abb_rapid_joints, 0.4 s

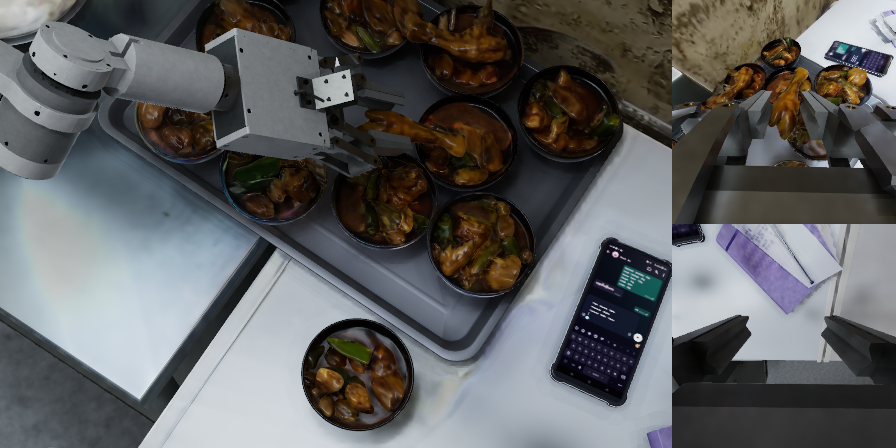R joints 131 -51 -82 -100 52 139 28, 406 -474 178, 3 1 -100, 0 -100 -1, 74. L joints 15 67 6 -85 -33 41 -58, 627 31 139, 53 -48 -70, -75 -65 -12, 32. Camera 236 -162 1043, 29 19 -94, 55 -84 0
T_ROB_R: MoveAbsJ [131.1,-51.3,-81.6,-99.9,51.7,139.0,27.5], vmax, fine, tool0;
T_ROB_R: g_MoveTo 74.2;
T_ROB_L: MoveAbsJ [14.9,67.3,5.9,-84.9,-33.3,40.5,-58.0], vmax, fine, tool0;
T_ROB_L: g_MoveTo 32.1;

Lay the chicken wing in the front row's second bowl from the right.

T_ROB_L: MoveAbsJ [18.5,69.2,2.0,-90.0,-26.8,51.3,-64.7], vmax, fine, tool0;
T_ROB_L: g_MoveTo 28.7;
